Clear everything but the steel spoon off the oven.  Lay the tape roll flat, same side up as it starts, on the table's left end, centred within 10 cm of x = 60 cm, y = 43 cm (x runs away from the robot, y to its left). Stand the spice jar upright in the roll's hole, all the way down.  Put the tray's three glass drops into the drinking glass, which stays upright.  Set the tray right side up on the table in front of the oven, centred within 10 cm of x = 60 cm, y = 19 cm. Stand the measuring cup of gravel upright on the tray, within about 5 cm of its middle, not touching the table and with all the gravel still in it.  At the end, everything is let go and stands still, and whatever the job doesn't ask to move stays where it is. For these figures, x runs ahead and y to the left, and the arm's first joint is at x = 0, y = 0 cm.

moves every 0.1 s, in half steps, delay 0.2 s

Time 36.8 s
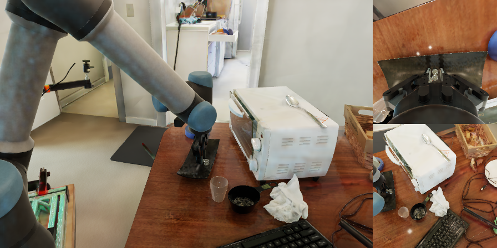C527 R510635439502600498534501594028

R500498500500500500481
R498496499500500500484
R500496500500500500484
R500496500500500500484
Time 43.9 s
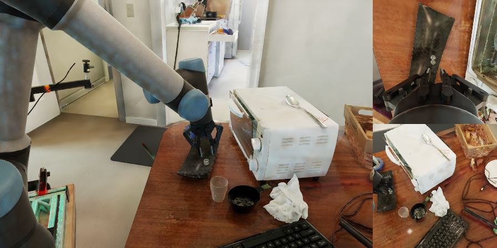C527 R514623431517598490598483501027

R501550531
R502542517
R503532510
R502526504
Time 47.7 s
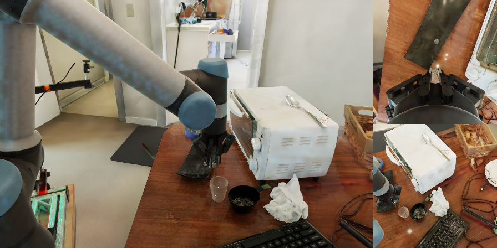C527 R518618407503600499596497528016

R509508446
R507510462
R504506475
R504502485
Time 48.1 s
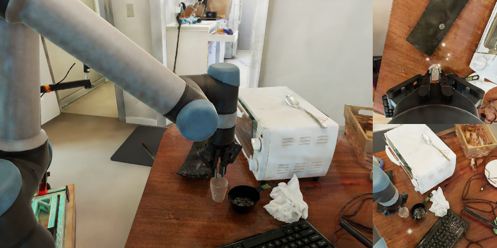C527 R520618396500600500594500533016

R502500491
R504498495
R502496497
R502496497
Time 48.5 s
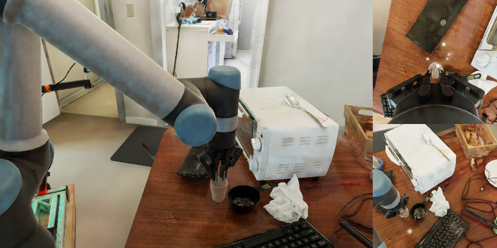C527 R520619394500600500594500533016

R502496497
R501496498
hold
hold
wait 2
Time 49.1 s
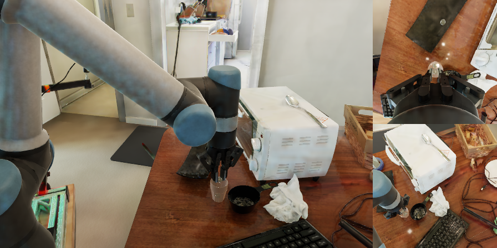C527 R520619394500600500594500533016

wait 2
R500502500500500500514
R500502500500500500512
R498488519497490498512
R497474536495482496512
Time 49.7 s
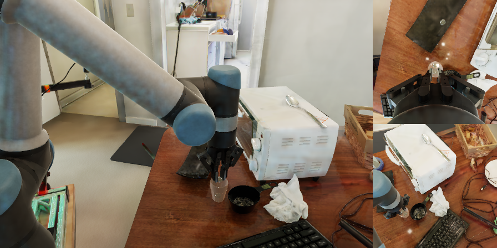C527 R520619394501600500594499533016

R495480582489464491511
R493486621485448486500
R492502651481438483500
R492516671479432481500
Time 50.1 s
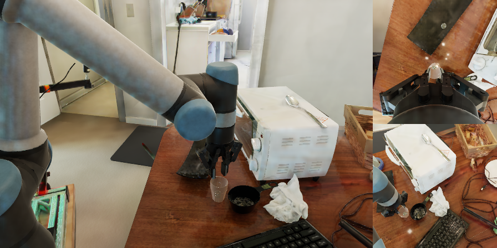C527 R520617398502600498592499540028

R492520658481438483500
R492522641484444485500
R494518609489458489500
R496514583492468491500
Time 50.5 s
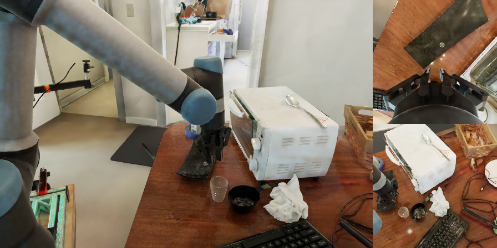C527 R519618416511599492578497562028

R496510560493476492500
R499508544494482495500
R500506530497488498500
R500504520498492499500
